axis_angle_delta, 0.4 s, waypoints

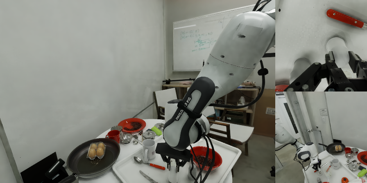R 588 28 84, 2 0 -100, 99 13 2, 31. Camera 422 545 606, 53 -81 -24, -84 -54 -6

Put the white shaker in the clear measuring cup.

position: 1.4 -3.2 10.9; rotation: -0.01 0.07 1.00 14.2; gripper: 0.0
